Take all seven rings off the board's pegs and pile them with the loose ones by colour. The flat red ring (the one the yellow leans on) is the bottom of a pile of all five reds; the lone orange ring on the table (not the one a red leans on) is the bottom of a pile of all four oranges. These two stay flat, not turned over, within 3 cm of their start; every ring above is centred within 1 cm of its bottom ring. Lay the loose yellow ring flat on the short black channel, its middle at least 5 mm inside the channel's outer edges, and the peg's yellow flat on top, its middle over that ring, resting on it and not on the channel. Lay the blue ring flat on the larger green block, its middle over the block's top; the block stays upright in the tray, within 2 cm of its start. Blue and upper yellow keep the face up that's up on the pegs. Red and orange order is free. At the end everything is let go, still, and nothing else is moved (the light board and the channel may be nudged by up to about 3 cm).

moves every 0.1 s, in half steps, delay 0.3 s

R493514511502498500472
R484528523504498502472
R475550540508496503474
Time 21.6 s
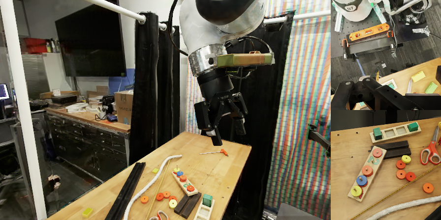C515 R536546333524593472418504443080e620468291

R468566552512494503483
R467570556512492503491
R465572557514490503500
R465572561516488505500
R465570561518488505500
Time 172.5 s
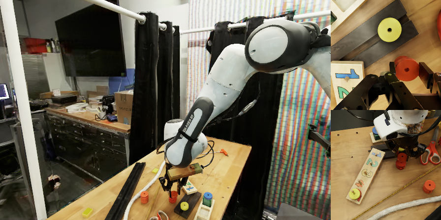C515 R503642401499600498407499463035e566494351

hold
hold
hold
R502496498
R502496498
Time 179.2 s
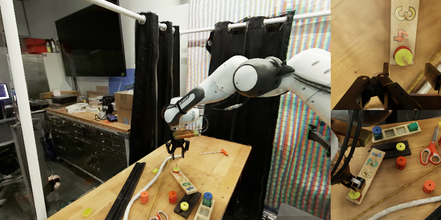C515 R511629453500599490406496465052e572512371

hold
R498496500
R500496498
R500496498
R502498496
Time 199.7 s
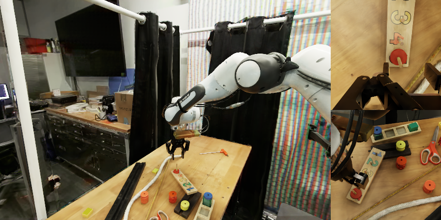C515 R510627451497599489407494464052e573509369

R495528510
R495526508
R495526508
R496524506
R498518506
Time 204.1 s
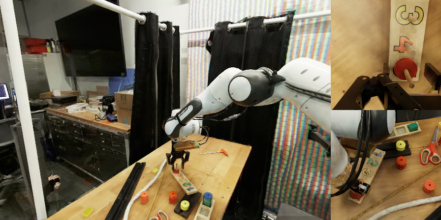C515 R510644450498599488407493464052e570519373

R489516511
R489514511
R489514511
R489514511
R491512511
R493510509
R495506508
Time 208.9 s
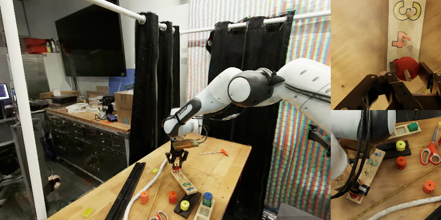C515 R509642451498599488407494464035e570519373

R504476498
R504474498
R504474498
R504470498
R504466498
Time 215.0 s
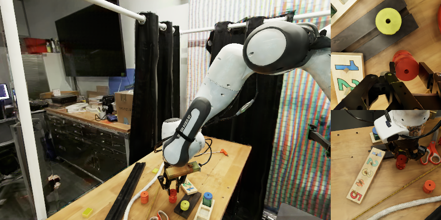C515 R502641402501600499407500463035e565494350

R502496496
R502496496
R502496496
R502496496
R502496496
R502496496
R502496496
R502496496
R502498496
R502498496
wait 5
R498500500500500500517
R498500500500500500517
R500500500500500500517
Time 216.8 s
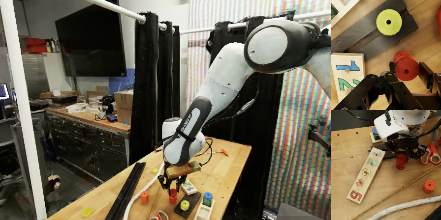C515 R503640402501600499407500463035e565493350

R500500500500500500512
hold
hold
hold
hold
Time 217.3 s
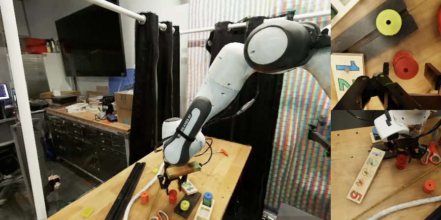C515 R502640402501600499407500463052e565493350

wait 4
R500484500
R500468500
R504434496
R513404489
R524384476
R535374465
R542386457
R546400455
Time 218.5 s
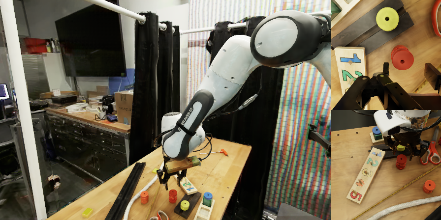C515 R502630402500600501407501462052e570488345

R539428461
R533448468
R520472477
R511488487
R505498492
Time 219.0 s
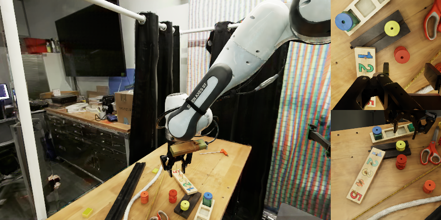C515 R508612397501600502407502462052e579477336

R500502494
hold
hold
hold
hold
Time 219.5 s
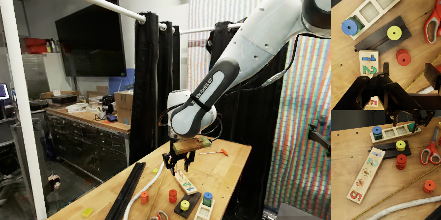C515 R510610395501600501407502463052e581475333

hold
hold
R498498502
R498498504
R498498504
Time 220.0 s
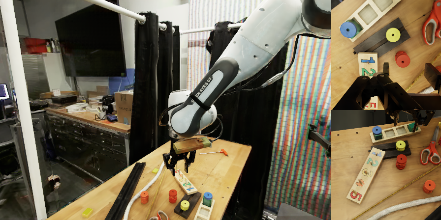C515 R510611395501600499407500463052e582475333

R498498504
hold
hold
hold
hold
hold
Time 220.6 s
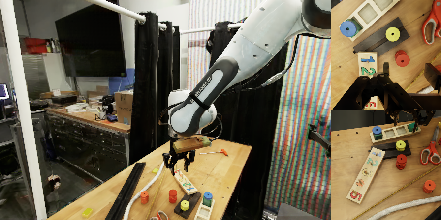C515 R509610395501600499407500463052e582475333

hold
hold
hold
hold
hold
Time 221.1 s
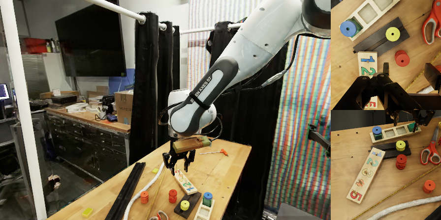C515 R509610395501600499407500463052e582475333

hold
hold
hold
hold
hold
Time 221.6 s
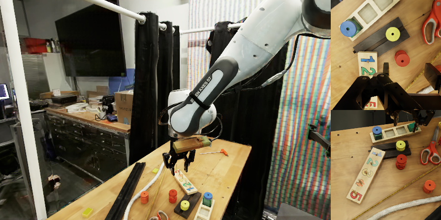C515 R509610395501600499407500463052e582475333

done
